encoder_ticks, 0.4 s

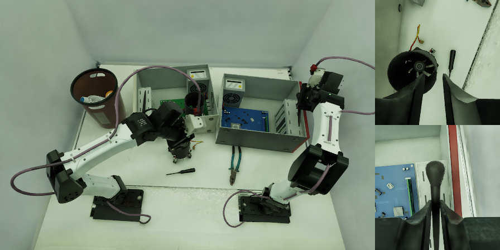R joints -22 90 81 -40 -8 -10, 387 -434 217, 67 -10 -74, -14 -99 1, 12. L joints -51 73 69 -47 12 15, 184 41 219, 23 -61 -76, -94 -34 0, 25. Camera -170 11 990, 48 3 -88, 6 -100 0
1803,3068,2973,1592,1953,1932,12,1472,2875,2833,1512,2185,2221,25

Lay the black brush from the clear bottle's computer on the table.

1803,3075,3014,1549,1949,1935,0,1472,2875,2833,1512,2186,2217,26
